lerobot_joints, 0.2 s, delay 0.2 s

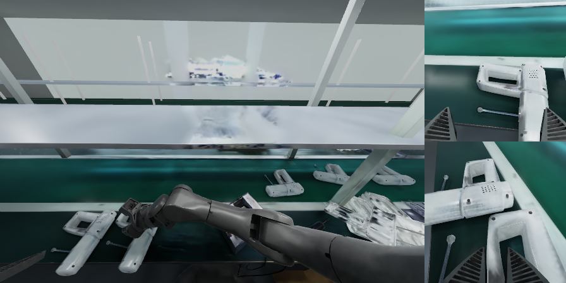R joints -17 6 -74 -92 41 -59 -13, 319 397 60, 19 69 -70, 96 -28 -1, 26. L joints 124 9 -74 -133 -40 37 -37, 178 619 170, 69 15 -70, 12 -99 -10, 118. Base. Camera 44 25 665, 86 -1 -51, -1 -100 1
{"right_j1.pos": -17.0, "right_j2.pos": 5.7, "right_j3.pos": -73.6, "right_j4.pos": -92.5, "right_j5.pos": 41.5, "right_j6.pos": -59.2, "right_j7.pos": -13.3, "right_grip.pos": 22, "left_j1.pos": 124.3, "left_j2.pos": 9.3, "left_j3.pos": -74.2, "left_j4.pos": -132.8, "left_j5.pos": -39.7, "left_j6.pos": 36.7, "left_j7.pos": -37.1, "left_grip.pos": 99, "forward.pos": 0.0, "left.pos": 0.0, "turn_left.pos": 0.0}

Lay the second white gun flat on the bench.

{"right_j1.pos": -15.7, "right_j2.pos": 7.4, "right_j3.pos": -77.3, "right_j4.pos": -85.4, "right_j5.pos": 39.1, "right_j6.pos": -53.0, "right_j7.pos": -9.4, "right_grip.pos": 0, "left_j1.pos": 124.3, "left_j2.pos": 9.3, "left_j3.pos": -74.2, "left_j4.pos": -132.8, "left_j5.pos": -39.7, "left_j6.pos": 36.7, "left_j7.pos": -37.1, "left_grip.pos": 100, "forward.pos": 0.0, "left.pos": 0.0, "turn_left.pos": 0.0}
